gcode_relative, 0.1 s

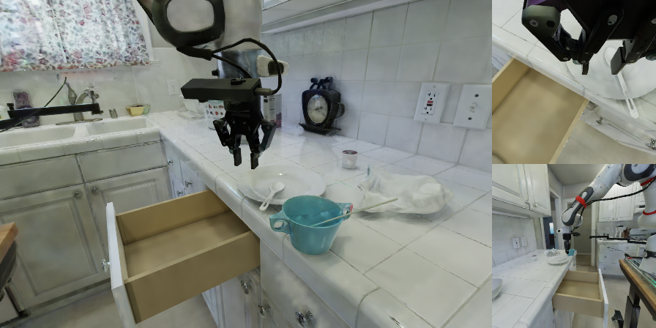R 625 -47 312, 4 3 -100, 52 -86 0, 38. Camera 388 -478 495, 45 82 -36, 87 -49 -4

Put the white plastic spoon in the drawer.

G91 G1 X2.2 Y-1.2 Z-0.2 A0.0 B0.1 C0.0 S36.9
